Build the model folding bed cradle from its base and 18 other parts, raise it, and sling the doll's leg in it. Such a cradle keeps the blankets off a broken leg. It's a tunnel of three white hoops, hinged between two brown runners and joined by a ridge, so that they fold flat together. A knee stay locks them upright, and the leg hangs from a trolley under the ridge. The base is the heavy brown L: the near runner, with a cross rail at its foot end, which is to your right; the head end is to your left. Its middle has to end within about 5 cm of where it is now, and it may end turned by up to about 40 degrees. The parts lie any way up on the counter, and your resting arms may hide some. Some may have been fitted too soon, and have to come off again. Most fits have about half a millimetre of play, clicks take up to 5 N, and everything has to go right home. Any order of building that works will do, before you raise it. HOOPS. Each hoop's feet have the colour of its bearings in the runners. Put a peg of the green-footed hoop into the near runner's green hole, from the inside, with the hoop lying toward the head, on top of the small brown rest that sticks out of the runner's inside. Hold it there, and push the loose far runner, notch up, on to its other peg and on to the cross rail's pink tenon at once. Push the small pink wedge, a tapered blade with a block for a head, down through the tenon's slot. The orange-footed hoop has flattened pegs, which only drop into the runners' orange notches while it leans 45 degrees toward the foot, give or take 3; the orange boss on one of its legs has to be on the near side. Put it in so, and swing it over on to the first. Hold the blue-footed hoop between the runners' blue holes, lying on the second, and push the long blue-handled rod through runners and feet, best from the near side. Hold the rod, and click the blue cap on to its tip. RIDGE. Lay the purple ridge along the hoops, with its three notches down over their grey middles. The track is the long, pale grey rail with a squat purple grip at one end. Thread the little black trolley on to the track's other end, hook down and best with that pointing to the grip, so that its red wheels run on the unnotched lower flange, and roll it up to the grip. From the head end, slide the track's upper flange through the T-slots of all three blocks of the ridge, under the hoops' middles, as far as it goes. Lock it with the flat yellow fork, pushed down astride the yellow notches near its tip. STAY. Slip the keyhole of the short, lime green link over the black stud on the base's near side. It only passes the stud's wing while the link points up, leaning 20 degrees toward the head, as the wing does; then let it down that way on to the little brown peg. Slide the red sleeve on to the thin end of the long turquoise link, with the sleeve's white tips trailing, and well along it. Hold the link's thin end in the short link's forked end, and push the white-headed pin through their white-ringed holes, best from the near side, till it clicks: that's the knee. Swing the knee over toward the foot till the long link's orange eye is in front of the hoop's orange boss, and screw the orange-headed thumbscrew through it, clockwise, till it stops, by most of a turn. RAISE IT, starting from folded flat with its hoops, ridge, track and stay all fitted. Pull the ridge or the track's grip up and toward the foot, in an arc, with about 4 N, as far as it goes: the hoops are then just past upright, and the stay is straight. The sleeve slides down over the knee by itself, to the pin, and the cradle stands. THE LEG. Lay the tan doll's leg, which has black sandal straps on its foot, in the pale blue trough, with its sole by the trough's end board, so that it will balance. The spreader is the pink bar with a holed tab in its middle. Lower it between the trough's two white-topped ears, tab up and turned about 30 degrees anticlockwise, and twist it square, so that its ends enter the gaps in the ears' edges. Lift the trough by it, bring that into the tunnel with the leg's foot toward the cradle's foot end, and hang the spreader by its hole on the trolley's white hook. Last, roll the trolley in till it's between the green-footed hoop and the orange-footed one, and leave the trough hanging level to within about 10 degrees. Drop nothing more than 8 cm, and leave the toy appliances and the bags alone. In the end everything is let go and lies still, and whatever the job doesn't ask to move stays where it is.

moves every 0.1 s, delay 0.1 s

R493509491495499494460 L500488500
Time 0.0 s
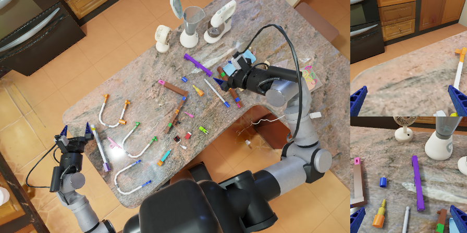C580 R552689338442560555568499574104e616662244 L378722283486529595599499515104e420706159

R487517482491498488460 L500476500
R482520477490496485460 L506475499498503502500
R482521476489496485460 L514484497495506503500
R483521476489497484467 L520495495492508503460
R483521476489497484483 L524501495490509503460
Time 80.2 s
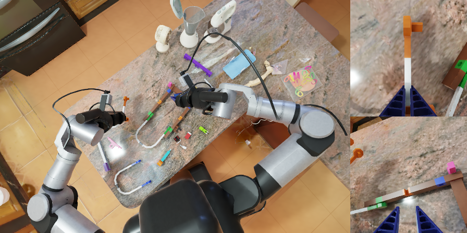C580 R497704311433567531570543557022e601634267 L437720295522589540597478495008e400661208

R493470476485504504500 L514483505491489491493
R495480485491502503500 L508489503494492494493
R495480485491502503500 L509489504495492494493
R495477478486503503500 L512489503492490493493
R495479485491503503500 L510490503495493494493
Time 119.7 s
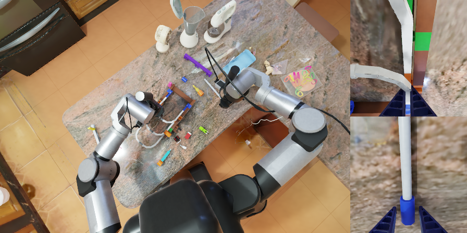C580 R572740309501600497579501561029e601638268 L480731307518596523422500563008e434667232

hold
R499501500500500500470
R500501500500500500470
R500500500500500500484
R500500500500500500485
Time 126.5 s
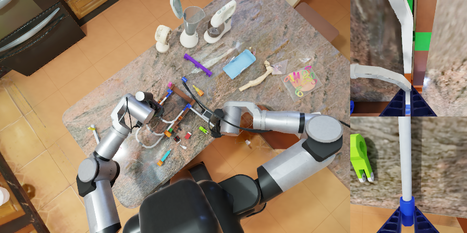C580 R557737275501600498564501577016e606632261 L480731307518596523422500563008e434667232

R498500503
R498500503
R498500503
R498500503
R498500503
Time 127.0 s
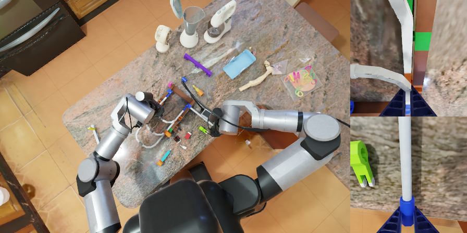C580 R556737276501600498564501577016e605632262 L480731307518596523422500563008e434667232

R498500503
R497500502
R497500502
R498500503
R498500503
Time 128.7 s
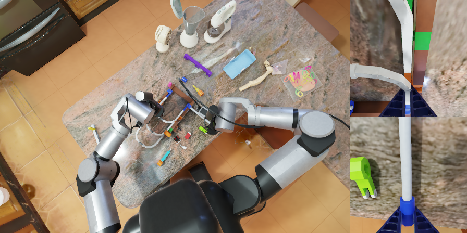C580 R553737279501600498564501577016e603634265 L480731307518596523422500563008e434667232

R495500504
R495500504
R495500504
R495499504
R495499504
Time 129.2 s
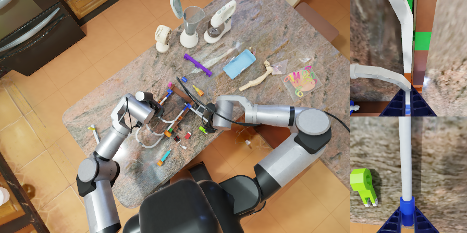C580 R550737281501600498564501577016e601636267 L480731307518596523422500563008e434667232

R494500505
R494500505
R495500504
R495500504
R495500504
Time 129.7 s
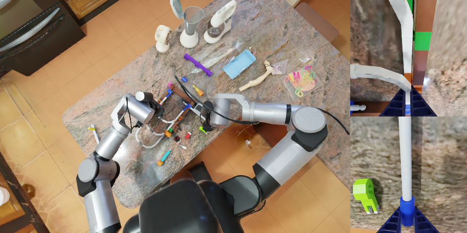C580 R548737283501600498564501577016e599637269 L480731307518596523422500563008e434667232

R495500504
R495500504
R494500504
R494500504
R495500504
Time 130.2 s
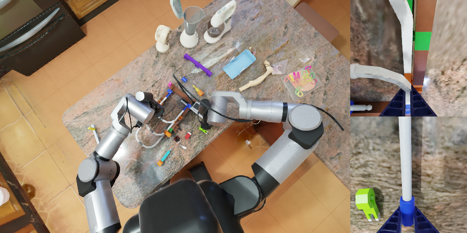C580 R546737285501600498564501577016e597638271 L480731307518596523422500563008e434667232

R495500504
R495500504
R495500504
R495500504
R494500504
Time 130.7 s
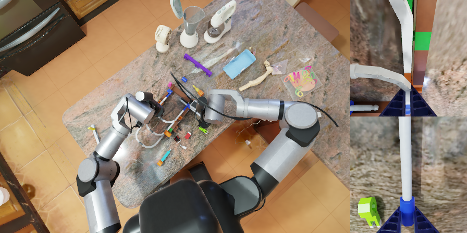C580 R543737287501600498564501577016e595639272 L480731307518596523422500563008e434667232

R495500504
R495500504
R495500504
R495500504
R495500504
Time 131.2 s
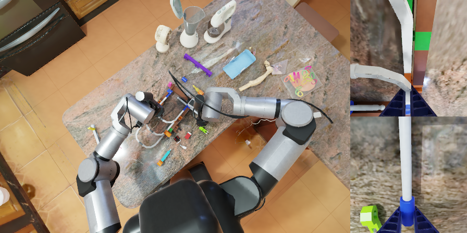C580 R541737289501600498564501577016e593640274 L480731307518596523422500563008e434667232

R494500504
R495500504
R495500504
R495499504
R495499503
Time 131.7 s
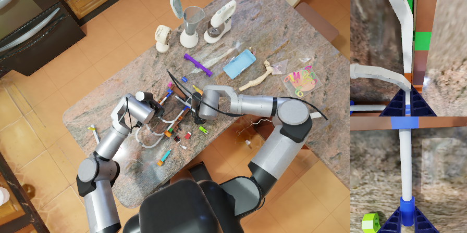C580 R538737291501600498564501577016e591641275 L480731307518596523422500563008e434667232

R494500504
R493500505
R494500504
R495500503
R494500504
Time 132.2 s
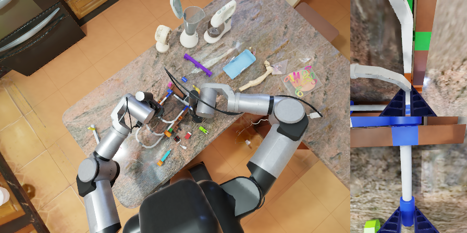C580 R536737293501600498564501577016e588642277 L480731307518596523422500563008e434667232

R494500504e494507503
R496500502
R498500501
hold
hold
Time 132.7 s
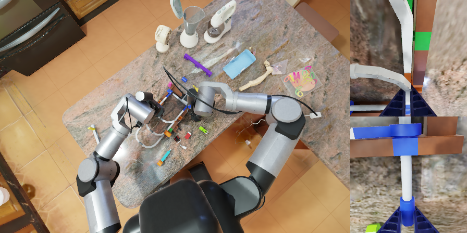C580 R534737294501600498564501577016e587644278 L480731307518596523422500563008e434667232

R498500501
R496501503
R497501502
hold
hold
hold
R500500500
R499500500
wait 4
R499500500
R498500501
R497500501
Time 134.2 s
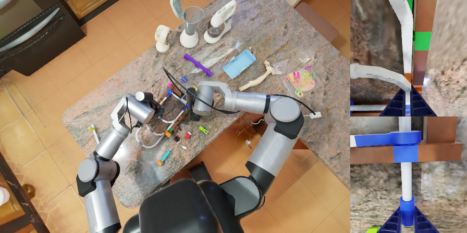C580 R533737295501600498564501577016e586644278 L480731307518596523422500563008e434667232

R497500501
R497500502
R497500502
R500500500
R500500500
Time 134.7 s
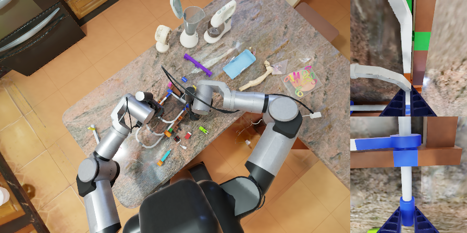C580 R533737295501600498564501577016e585644279 L480731307518596523422500563008e434667232

hold
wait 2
L500500500500500500514
L500500500500500500510
L500500500500500500507
hold
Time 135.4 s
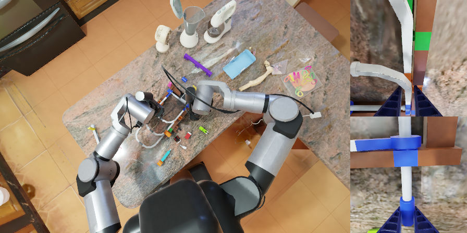C580 R533737295501600498564501577016e585644278 L480731307518596523422500563018e434667232

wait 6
R499500501
R498500501
R498500502
R498500502
R497500502
R497500502
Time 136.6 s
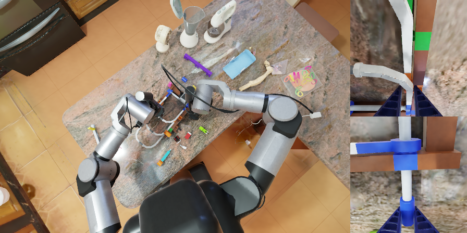C580 R532737296500600498564501577016e585645279 L480731307518596523422500563018e434667232

R498500502
R498500502
R498500502
R498500502
R497500502501499499490
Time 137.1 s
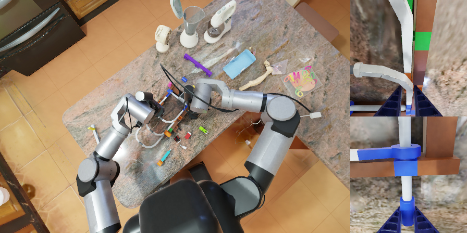C580 R531737297501600498564501577016e584645279 L480731307518596523422500563018e434667232

R500500500500500500490
R500500500
hold
hold
hold
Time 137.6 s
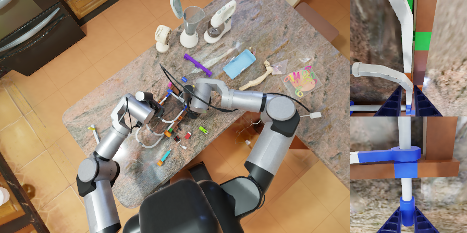C580 R531737297501600498564501577016e584645279 L480731307518596523422500563018e434667232

R500500501
R500500502
R500500502
hold
R500500501
R499500501
hold
hold
R499499500
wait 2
R499499501
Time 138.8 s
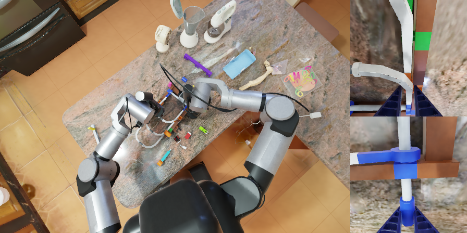C580 R530737297501600498564501577016e583645280 L480731307518596523422500563018e434667232

hold
R500499501
hold
R500500501
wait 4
R499500501
R498500501501500499490
R498500501
R499500500
R499500500
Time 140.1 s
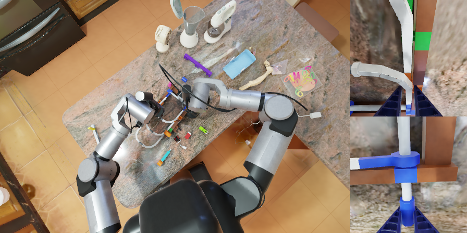C580 R530737298501600499564500577016e582645280 L480731307518596523422500563018e434667232

R498500501
R498500501500499500490
R499500500
hold
hold
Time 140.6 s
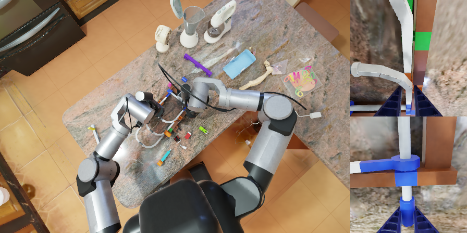C580 R529737299501600499563500577016e581646280 L480731307518596523422500563018e434667232

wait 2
R498500501
R496500502
R496500503
R496500503
R496500503
R496500502
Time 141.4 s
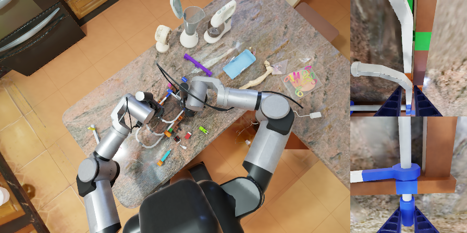C580 R527737300501600499563500578016e580646281 L480731307518596523422500563018e434667232

R496500502
R496500502
R496500503
R496500502
hold
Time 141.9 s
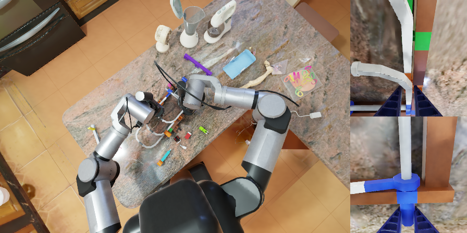C580 R525737302501600499563500578016e578647282 L480731307518596523422500563018e434667232

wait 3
R500500500
R502501500
R501501499500500500514
R501501499500500500514
R501501499500500500512
R502501500
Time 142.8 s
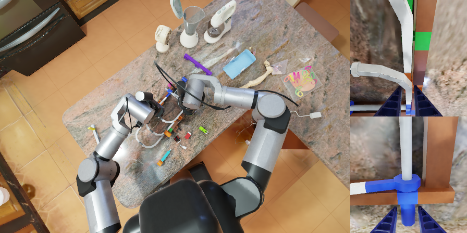C580 R525737302501600499563500578028e577647282 L480731307518596523422500563018e434667232

R503501500
R503501500
R502501499
R502501499
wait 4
R500486500 L497488497
R500472500 L495476494
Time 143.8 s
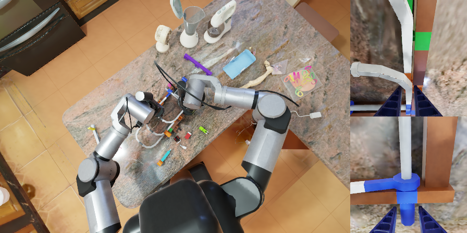C580 R526736301502600499563500578029e578646282 L480730306518596522422500563018e433666232

R496472504501505501500 L495473495502503500500
R496480506500509501500 L498478494503506501500
R497490508499514501505 L499488493505511503505
R496495511499518501505 L501494493506515504505
R496499511499520501500 L500500492506516504500
